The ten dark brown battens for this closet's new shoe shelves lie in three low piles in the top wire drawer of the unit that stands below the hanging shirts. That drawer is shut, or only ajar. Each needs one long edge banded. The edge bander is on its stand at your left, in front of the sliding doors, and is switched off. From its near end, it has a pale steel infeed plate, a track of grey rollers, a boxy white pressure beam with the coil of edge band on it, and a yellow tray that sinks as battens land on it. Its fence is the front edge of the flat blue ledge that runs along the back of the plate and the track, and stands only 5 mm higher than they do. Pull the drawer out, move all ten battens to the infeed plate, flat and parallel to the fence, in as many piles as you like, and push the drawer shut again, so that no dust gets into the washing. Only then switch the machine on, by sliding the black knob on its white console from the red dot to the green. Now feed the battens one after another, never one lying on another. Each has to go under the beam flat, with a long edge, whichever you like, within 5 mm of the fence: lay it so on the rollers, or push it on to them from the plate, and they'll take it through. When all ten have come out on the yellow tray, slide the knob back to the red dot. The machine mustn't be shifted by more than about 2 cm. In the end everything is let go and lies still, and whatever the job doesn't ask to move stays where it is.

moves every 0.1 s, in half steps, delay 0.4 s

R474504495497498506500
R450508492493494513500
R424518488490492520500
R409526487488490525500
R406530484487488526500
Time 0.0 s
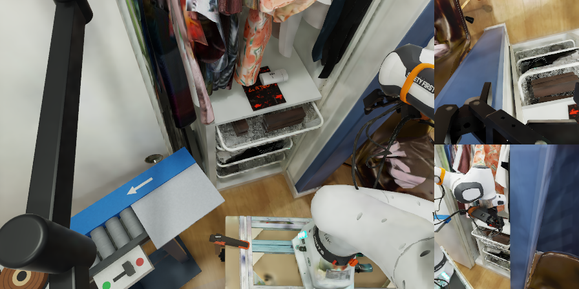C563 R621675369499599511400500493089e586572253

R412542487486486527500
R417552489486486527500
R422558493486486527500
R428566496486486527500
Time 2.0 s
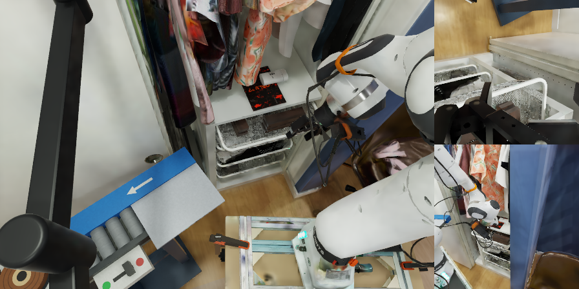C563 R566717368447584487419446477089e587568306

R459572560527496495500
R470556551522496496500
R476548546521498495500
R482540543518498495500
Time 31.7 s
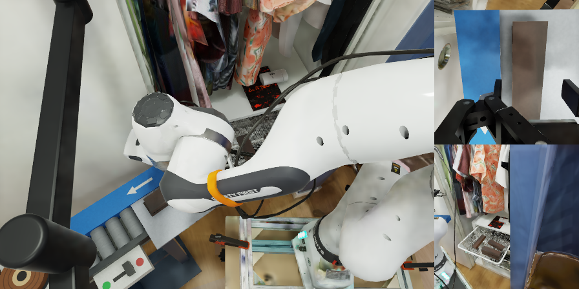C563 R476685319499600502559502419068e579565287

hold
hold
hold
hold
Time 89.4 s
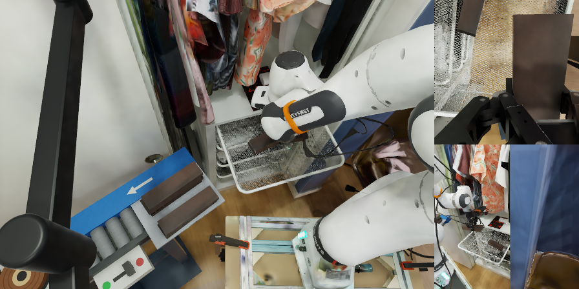C563 R552711366510599495545491411046e586565294

R418432468497500503490
R418432468497500503490
R418434468497500503490
R418434468497500503490
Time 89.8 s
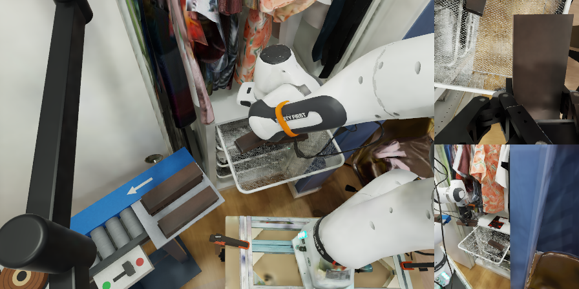C563 R540702364509600497548493412046e588565288

R416434464497498503490
R416436461497498503490
R419440452497498503490
R420444445497500503490
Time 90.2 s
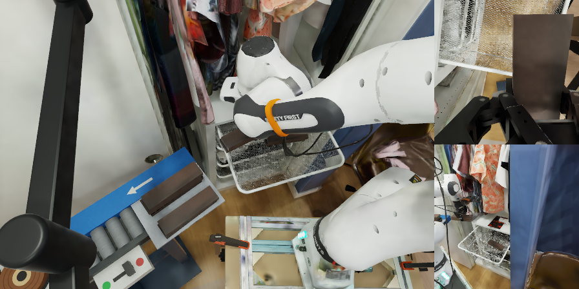C563 R528694361508600498550494414046e588565285

R428452431496500504490
R432460421496498504490
R438464413
R445472406497498503490
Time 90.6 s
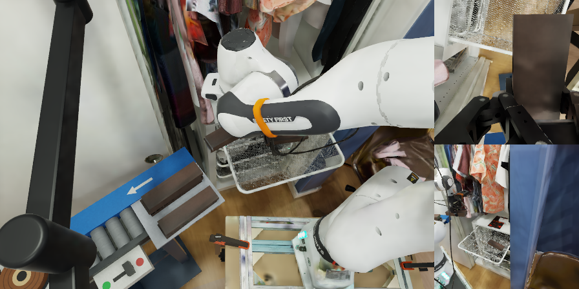C563 R517687358506600499552495415046e589565284

R453478400
R459482397497500503490
R464486394497500503490
R470490394499500504490
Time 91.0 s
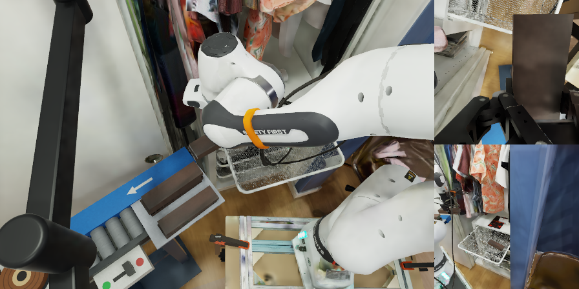C563 R507682349505600499555497416046e589565282

R473494394500500503490
R474494392500500503490
R473496394499500504490
R473496396499500504490
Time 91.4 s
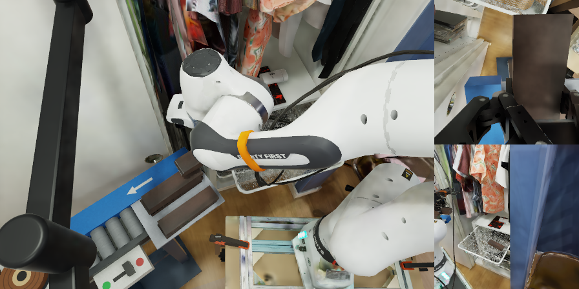C563 R498680336503600499557498418046e590565280

R472496398499500504490
R470498399499500504490
R475508412499500504490
R476518426
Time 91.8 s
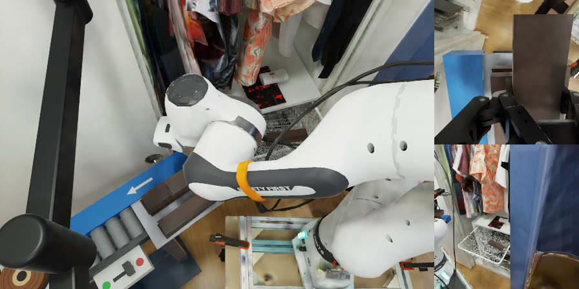C563 R493680322503600500559499419046e592565277

R484534450
R489550465499502504490
R493560478
R496566483
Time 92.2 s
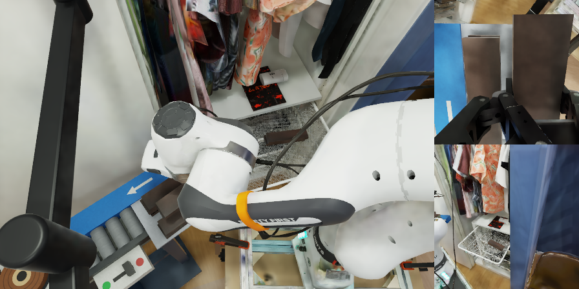C563 R488680309502600501561499421046e592566276

R499566486
R500566489
R500546492
R500528494
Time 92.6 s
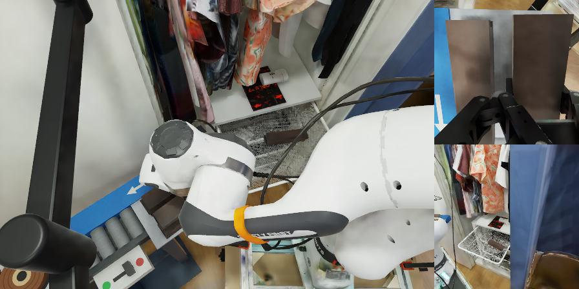C563 R487688304501600501562500421046e588565277

R500512497
hold
hold
hold
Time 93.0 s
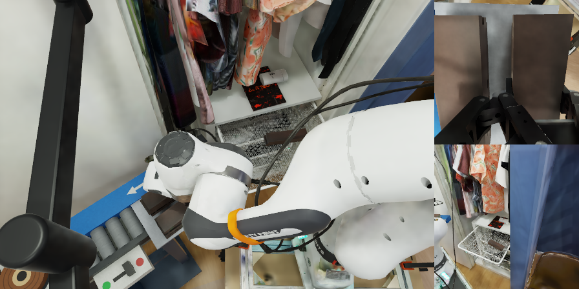C563 R487695303501600500562499421046e584565280

R504502498501502501522
R503500500501502501522
R504500501500500500522
R506500500500500500515
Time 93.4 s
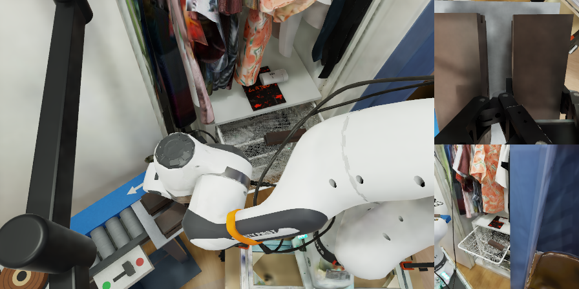C563 R486696303500600500561500421046e583565280

R504500501500500500506
R504498501
hold
hold
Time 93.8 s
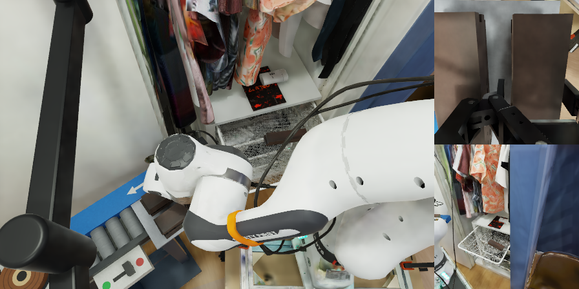C563 R486696303500600500560500420065e583565280

hold
hold
hold
hold
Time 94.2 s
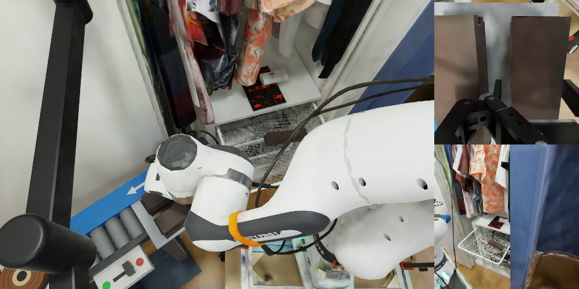C563 R487696303500600500560500420068e584565279

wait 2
R499482499
R499464499
R500444497
R503430497
R501400496
R500378494
R500400492
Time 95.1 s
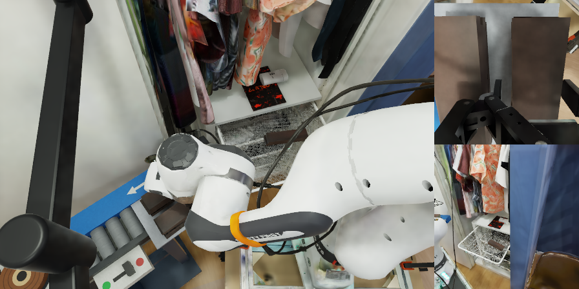C563 R487694303499600501560501420068e585565279

R498434490496496499500
R501470487494496497500
R501490487493496496500
R501496487493496496500
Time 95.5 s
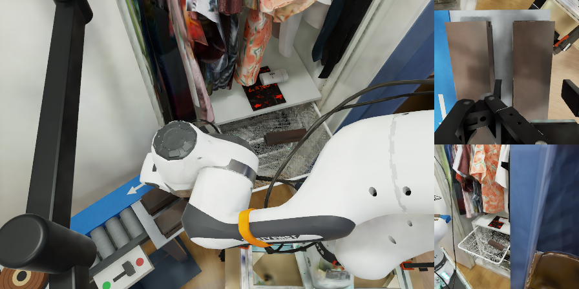C563 R487679305499600503559503419068e593566275

R498496487493496496500
R497496489494496497500
R494496492494498497500
R496498496
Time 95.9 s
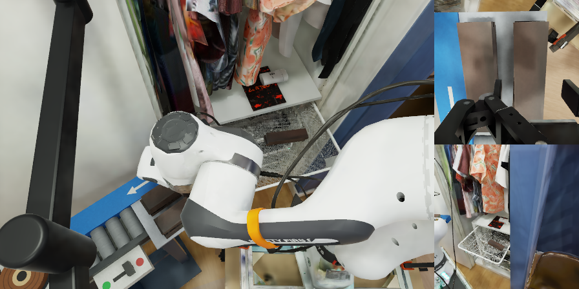C563 R487676304499600503559503419068e596567273

R496500499
R497502500
hold
hold
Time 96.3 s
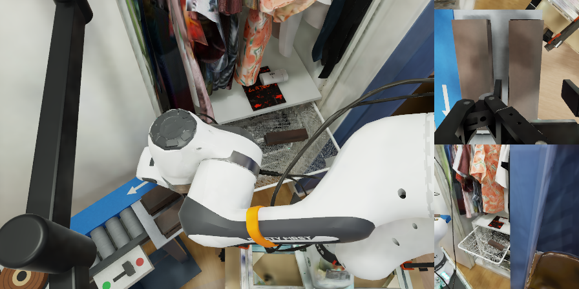C563 R487675303500600500560500420068e596566273

hold
hold
hold
R511500524
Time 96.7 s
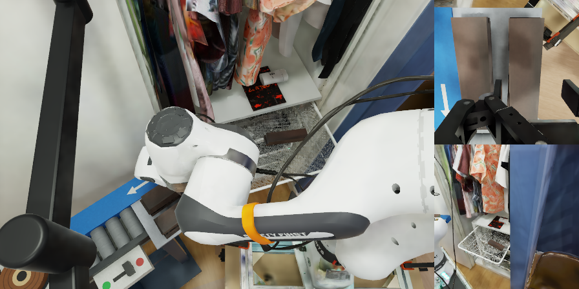C563 R487676303500600499560499420068e595566274

R520502546501504501500
R531502572503506500500
R543506592503506500500
R551508598504506498500
R555508600507506498500
R555508600507506498500
R553508595507506498500
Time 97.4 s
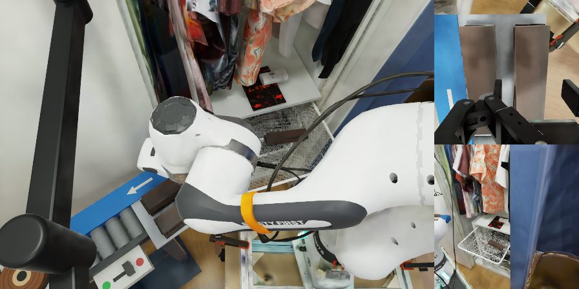C563 R488675310500600498558498419068e595566275

R553508595507506498500
R553508595507506498500
R552510594507506498500
R552514594507506498500
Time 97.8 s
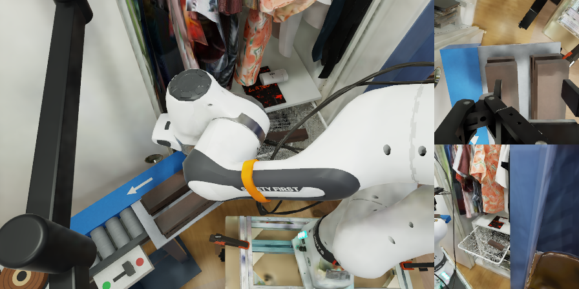C563 R494676322500600498555498416068e594566276

R551520593507506498500
R548524593507506498500
R549532589507506498500
R552542586507506498500
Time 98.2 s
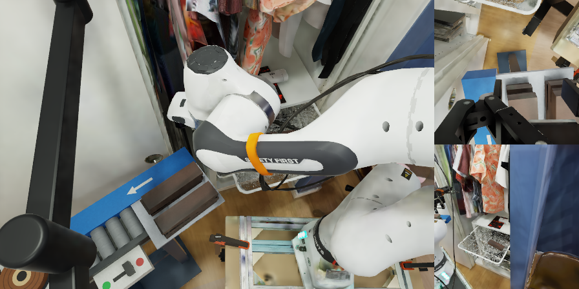C563 R501676337501600498551498414068e594566277

R554546580507506498500
R558558570507506498500
R562566560507504501500
R563572550507504501500
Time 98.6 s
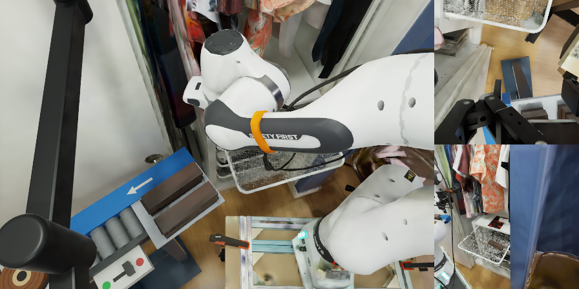C563 R509679349502600498547497412068e592565279

R566574544508504500500
R567576537508504500500
R567576534508504500500
R565578533506504500500
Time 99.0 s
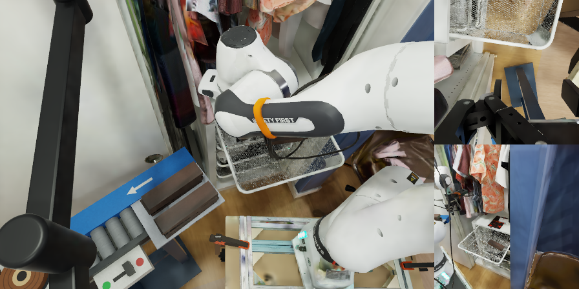C563 R518687358502600498543497410068e589565283

R565578533506504500500
R565576533506504500500
R565578533507504501500
R566578531507504501500
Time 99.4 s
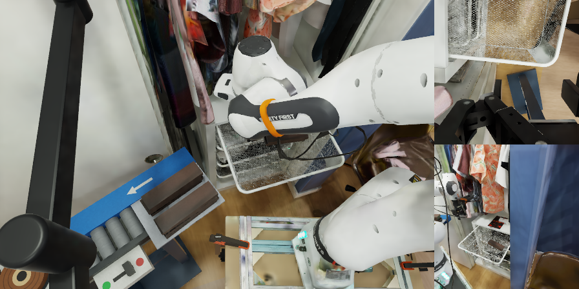C563 R527697363503600499539497408068e587565287

R565578530506504500500
R565576530507504498500
R565576530506504500500
R563576529506504500500
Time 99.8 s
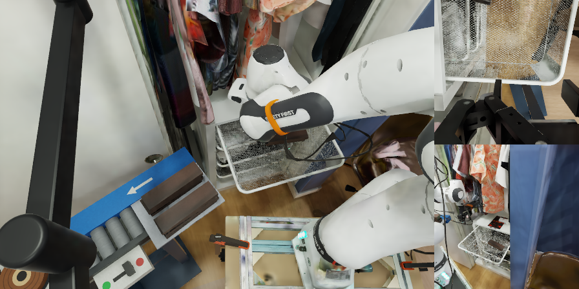C563 R537708368503600499535498407068e583565294

R563578529506504500500
R563578529506502500500
R561578529506502500500
R561578529506502500500
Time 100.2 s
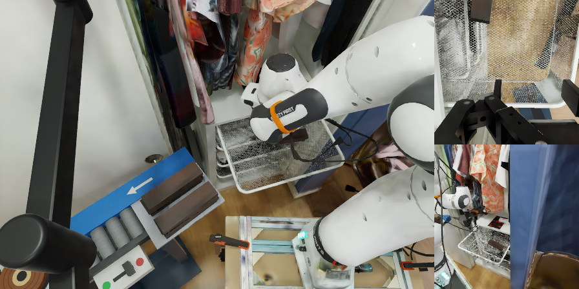C563 R546718372504600499531498405068e579567303

R559576533506504500500
R558576534506504500500
R558576537504504501500
R557578539504504501500
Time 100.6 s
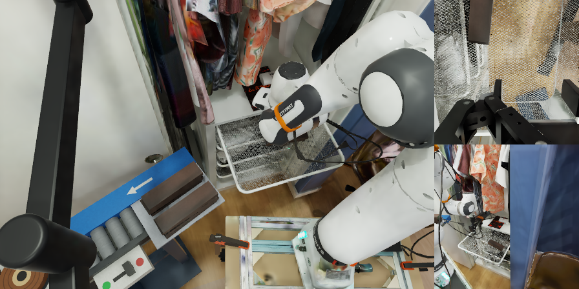C563 R556729375505600500528498404068e575570314

R554578539504504501500
R544574541506504503500
R533570541504504504500
R524564544505504507500
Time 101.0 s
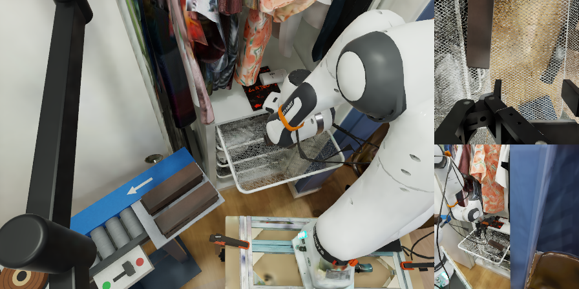C563 R567739379506600500524498403068e573576325

R520560546505504507500
R518556552506504508500
R514554553506504508500
R511552556506504508500
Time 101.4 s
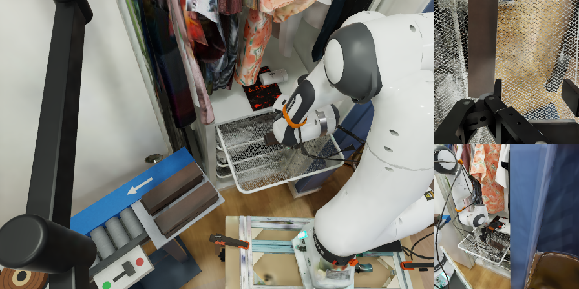C563 R575749384507600500521498402068e574583337

R507548555506502508500
R500538544506502508500
R497534538506500508500
R493528534506500508500
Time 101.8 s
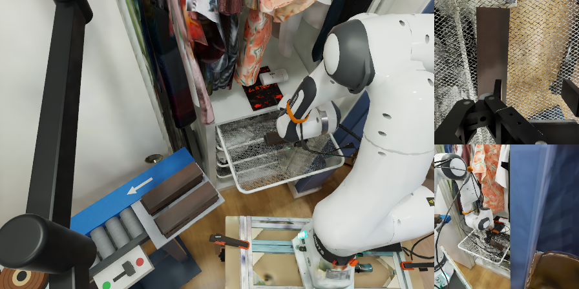C563 R580755390506600500519499402068e577589344

R493524531506500508500
R493520529506500508500
R491516524506500508500
R490514523506500508500
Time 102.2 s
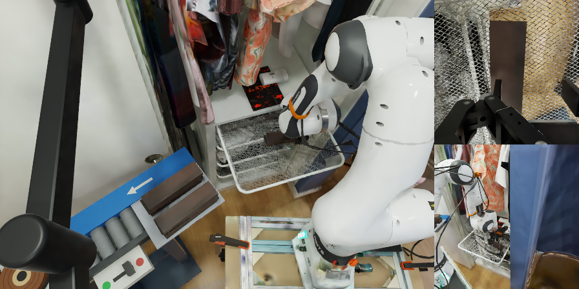C563 R583761395504600500517499401068e581595349

R491514522506500505500
R491512522506500505500
R488510519506500505500
R486506515506500505500
